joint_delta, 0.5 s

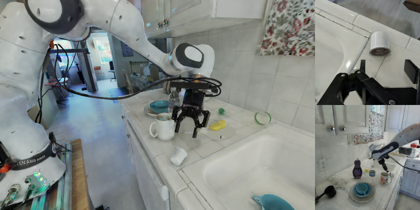R joints -13 32 -8 -91 -21 97 -34, 504 -293 82, -51 -25 -82, -38 92 -4, 67. Camera 217 -602 377, 46 80 -38, 85 -52 -7

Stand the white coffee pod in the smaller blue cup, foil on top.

R496523502525505480478499
